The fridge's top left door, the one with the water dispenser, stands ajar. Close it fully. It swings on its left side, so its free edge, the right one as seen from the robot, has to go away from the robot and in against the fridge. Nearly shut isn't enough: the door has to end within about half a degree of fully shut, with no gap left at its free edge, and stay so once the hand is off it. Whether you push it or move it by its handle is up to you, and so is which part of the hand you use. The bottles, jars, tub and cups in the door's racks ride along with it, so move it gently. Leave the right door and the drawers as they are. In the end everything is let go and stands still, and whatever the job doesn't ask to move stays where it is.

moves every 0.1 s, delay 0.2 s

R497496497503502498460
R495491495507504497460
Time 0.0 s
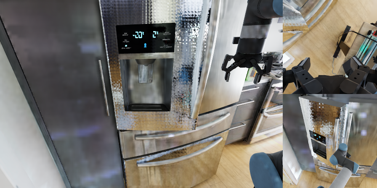C524 R594550376501600499591499459085

R493488492510505496460
R494492492508504497460
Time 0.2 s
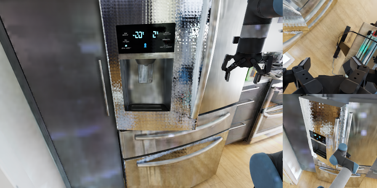C524 R593549376502600501591499458076

R493493492507504496460
R491493493507504496460
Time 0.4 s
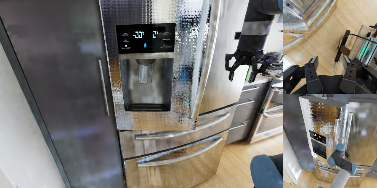C524 R592547375505600508590499455047

R490492493508504496472
R490493492507504496488
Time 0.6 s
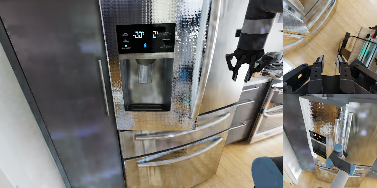C524 R591545374507599512588499453020

R490494493507503496500
R488494494507503496500
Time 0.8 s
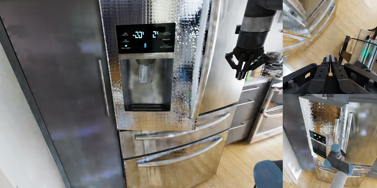C524 R589542373510598517587500451002

R488494496507503496500
R488494495506503496500
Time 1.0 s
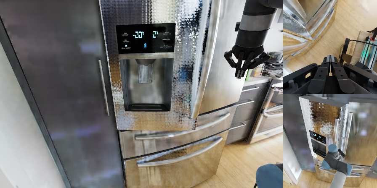C524 R587541372513597522586500449001

R490495496505502497499
R489494497506501497499
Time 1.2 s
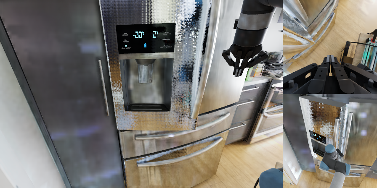C524 R585539372516595526585500447001

R489493499506501497499
R487492499506501496499
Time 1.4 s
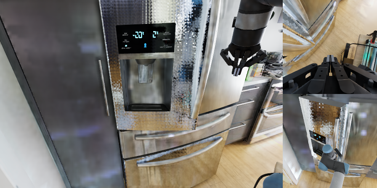C524 R583538371518594529585500447001

R487492500506501497499
R486491500506501497499
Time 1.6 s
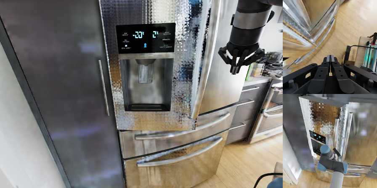C524 R581536371520592533584501446001

R488492500506501497499
R488493500505500497499
